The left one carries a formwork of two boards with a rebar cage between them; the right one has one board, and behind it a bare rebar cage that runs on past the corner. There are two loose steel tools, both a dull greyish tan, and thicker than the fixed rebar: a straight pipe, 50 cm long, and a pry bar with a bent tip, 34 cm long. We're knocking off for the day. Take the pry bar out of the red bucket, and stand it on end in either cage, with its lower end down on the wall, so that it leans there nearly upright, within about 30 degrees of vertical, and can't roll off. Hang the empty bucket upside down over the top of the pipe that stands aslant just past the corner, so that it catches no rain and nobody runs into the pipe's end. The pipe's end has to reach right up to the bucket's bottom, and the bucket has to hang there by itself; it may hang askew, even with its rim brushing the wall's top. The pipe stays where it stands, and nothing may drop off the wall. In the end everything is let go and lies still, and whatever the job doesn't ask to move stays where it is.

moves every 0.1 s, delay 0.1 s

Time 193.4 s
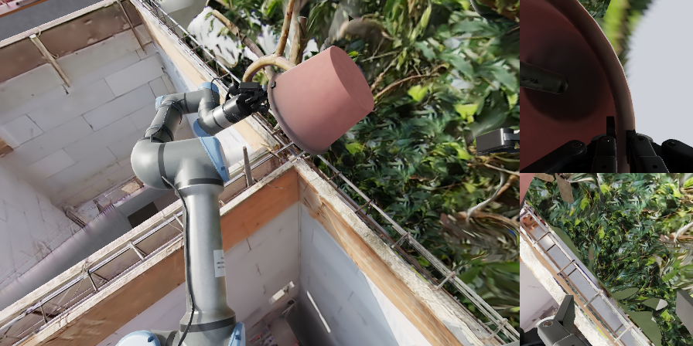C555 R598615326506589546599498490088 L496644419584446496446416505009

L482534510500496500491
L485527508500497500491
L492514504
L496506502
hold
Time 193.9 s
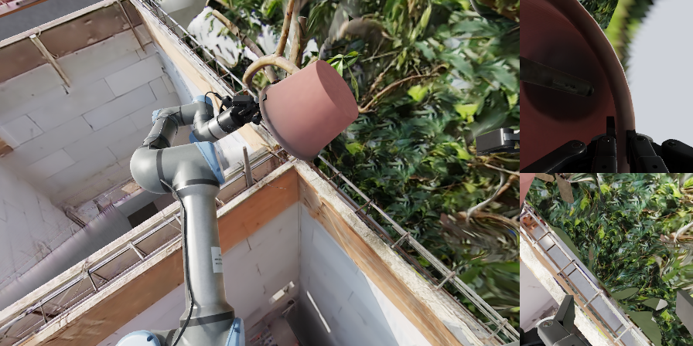C555 R598615326506589546599498490088 L492653421584446498446416503009

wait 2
L499500500
L499501500
L499502500
L498502500
L498503500
L498503500
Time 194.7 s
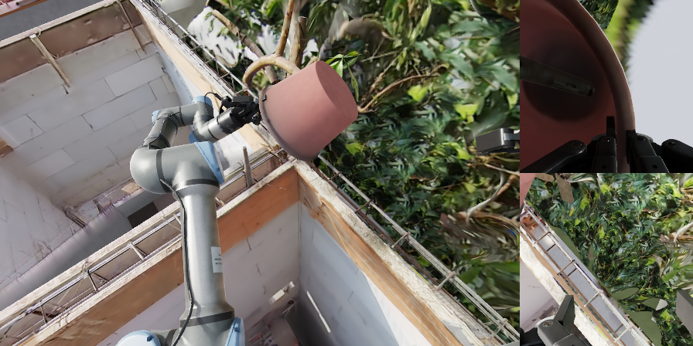C555 R598615326506589546599498490088 L491653421584446498446416503009

L499503500500500501491
L499504499
L499504499
L499502499
L498500500
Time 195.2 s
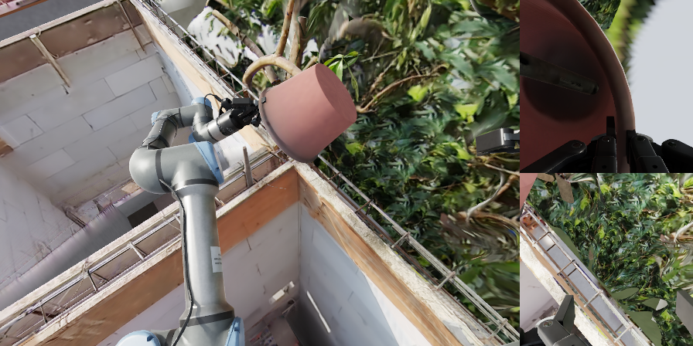C555 R598615326506589546599498490088 L491655421584446498447416503009

L498501500500499501491
L498502499
L499502499
L499501499
hold
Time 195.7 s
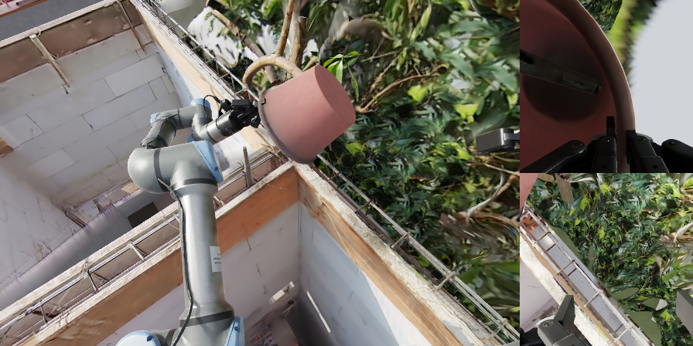C555 R598615326506589546599498490088 L490656420585447499447415503009

L499501500501500501491
L499502500
L499502500
L499501499
L498502499
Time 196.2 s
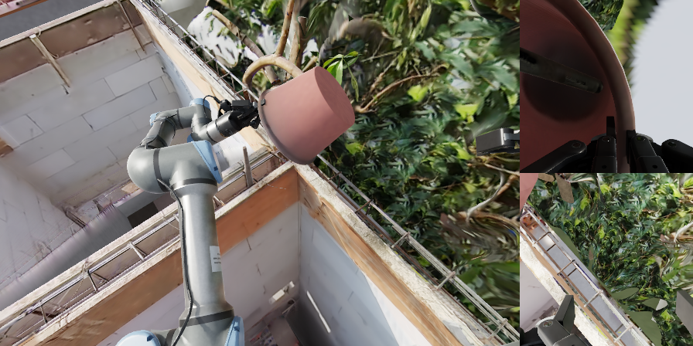C555 R598615326506589546599498490088 L490657420585448499448415503009

L498503499
L498502500
L499502500500500501491
L499502500
L499502499
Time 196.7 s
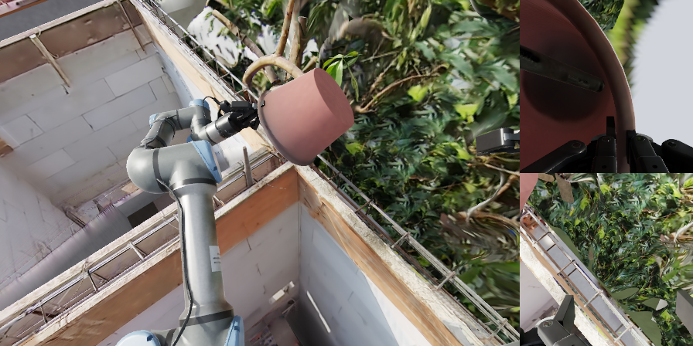C555 R598615326506589546599498490088 L490659420586449499449414503009

L499500499
L499501500
L499501500
L499502500
L499504500
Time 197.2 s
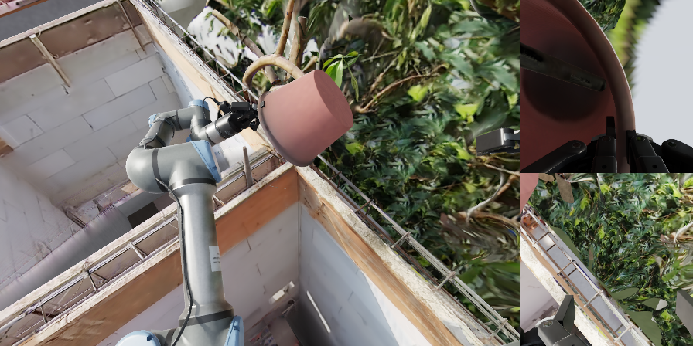C555 R598615326506589546599498490088 L489659420586449499449414502009

L499504501
L499504501
L499503500
L500500500
hold
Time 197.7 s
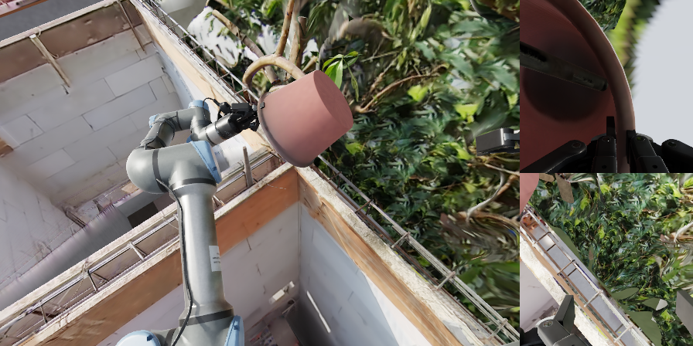C555 R598615326506589546599498490088 L489660420586449499449414502009

hold
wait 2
L500500500500500500514
L499501500500500500509
L499502500500500500522
L498503500500500500513
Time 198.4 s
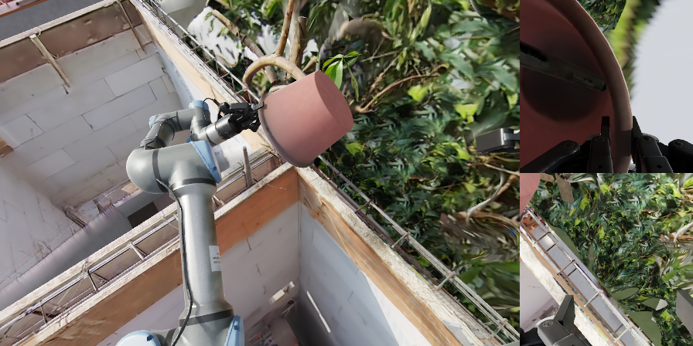C555 R598615326506589546599498490088 L489660420586449499449414503024

L498503500500500500530
L498504500500500500518
L492507500500500500522
L486510501500500500509
L473512501500500500514
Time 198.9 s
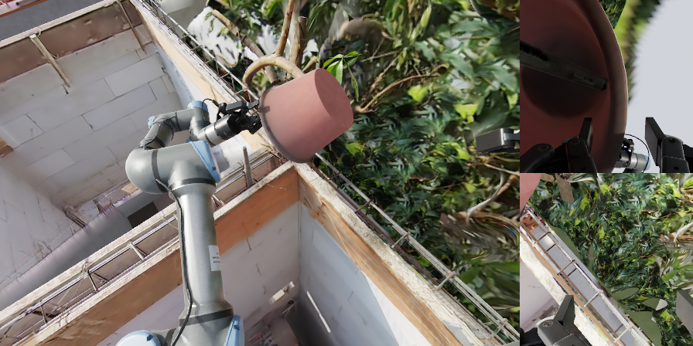C555 R598615326506589546599498490088 L486662420586449498449414502052

L465512501500500500510
L452506501500500500526
L446498502500500500517
L450493501500500500525
L458493501500500500512
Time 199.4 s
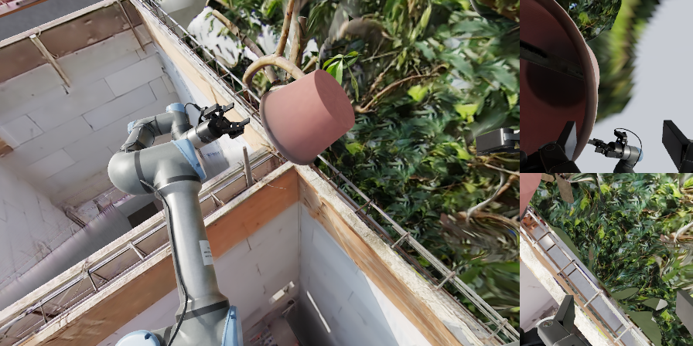C555 R598615326506589546599498490088 L467663420586449499449414502078

L478495500500500500509
L490498500
hold
hold
hold
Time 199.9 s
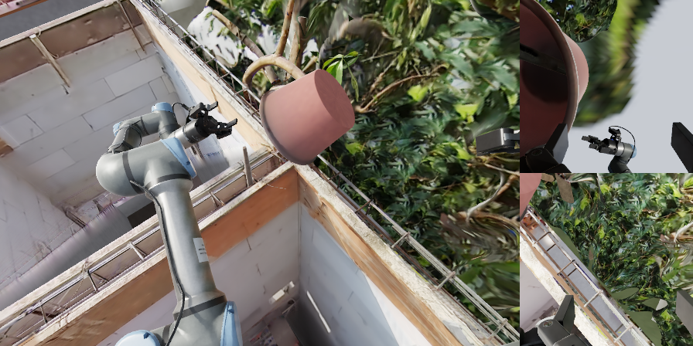C555 R598615326506589546599498490088 L461662420586449499449414502087

hold
hold
hold
hold
hold
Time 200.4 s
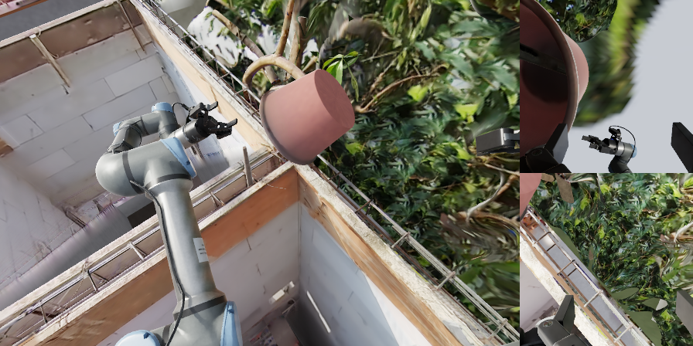C555 R598615326506589546599498490088 L461662420586449499449414502087

hold
hold
hold
hold
hold
